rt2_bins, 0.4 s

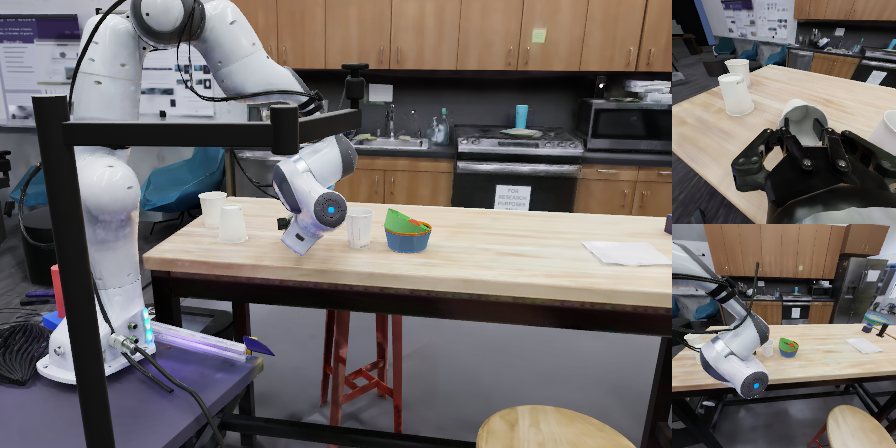R 437 -193 63, 73 58 -37, 62 -78 2, 46. Camera -766 -809 481, 88 38 -29, 40 -92 0

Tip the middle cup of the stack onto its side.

0 127 129 122 129 130 127 159
